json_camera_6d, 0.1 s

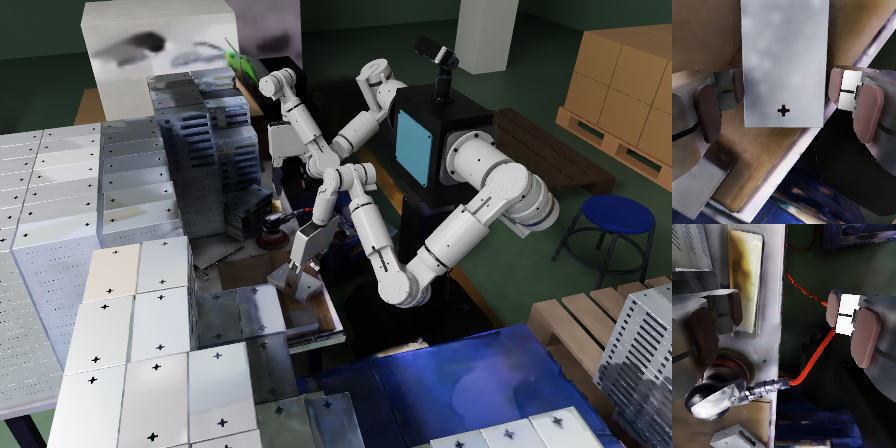R -173 -137 1997, -1 83 56, 95 -17 27, 101. L -109 187 1635, -23 68 70, 64 -44 63, 102. Camera 1228, 0 -83 -56
{"right": {"position": [-0.173, -0.137, 1.997], "rotation": [-0.319, -0.532, 0.784, 0.948, -0.175, 0.267], "gripper": 0.101}, "left": {"position": [-0.109, 0.187, 1.635], "rotation": [-0.736, -0.587, 0.338, 0.639, -0.436, 0.634], "gripper": 0.102}}

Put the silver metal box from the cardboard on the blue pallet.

{"right": {"position": [-0.173, -0.135, 1.996], "rotation": [-0.319, -0.532, 0.784, 0.948, -0.176, 0.266], "gripper": 0.101}, "left": {"position": [-0.114, 0.187, 1.640], "rotation": [-0.737, -0.587, 0.336, 0.637, -0.436, 0.635], "gripper": 0.102}}
